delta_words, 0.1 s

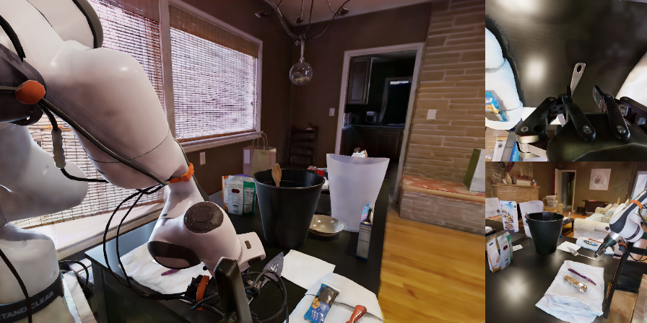R 4 487 555, 22 87 45, -88 -2 47, 44. Camera 533, 0 22 98, 100 -1 0

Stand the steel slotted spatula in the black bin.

R right 13 up 4 away 6 tipaway 1 ccw 1 tipright 2 open 1
